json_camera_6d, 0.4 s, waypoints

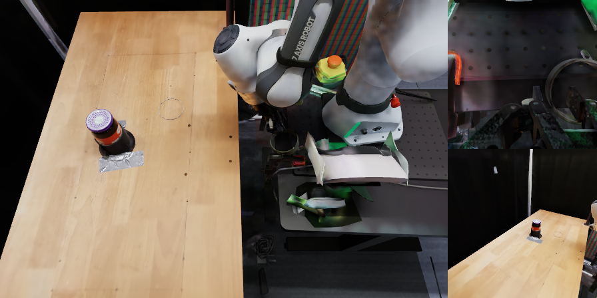R 168 -71 828, 48 43 76, -7 89 -45, 34. Camera 745, -1 -45 -89
{"arm": {"position": [0.168, -0.071, 0.828], "rotation": [0.874, -0.163, -0.458, -0.072, 0.888, -0.454], "gripper": 0.034}}

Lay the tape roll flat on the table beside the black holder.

{"arm": {"position": [0.176, -0.059, 0.851], "rotation": [0.876, -0.163, -0.455, -0.071, 0.888, -0.455], "gripper": 0.035}}
